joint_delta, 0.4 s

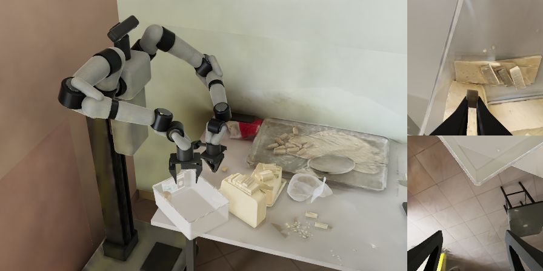R joints -70 85 -75 -124 -15 11 -70, 359 -296 274, 7 -13 -99, 92 38 1, 66. L joints -49 23 -68 -96 -50 -39 -75, 375 -38 134, 6 -1 -100, 22 98 0, 8. Camera 849 -1448 1317, -29 77 -56, 94 35 0

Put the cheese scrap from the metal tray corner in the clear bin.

R500500500500500500500501 L506400484544506511463495
